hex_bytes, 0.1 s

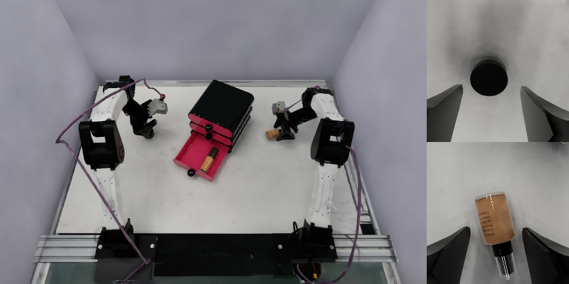R 269 931 606, -76 65 -3, -4 0 100, 59. L -284 904 612, 40 91 8, 25 -2 -97, 71. Camera 965, 0 86 51, 100 0 0

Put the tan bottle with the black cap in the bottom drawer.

80080080080080080053880080080080080080031E
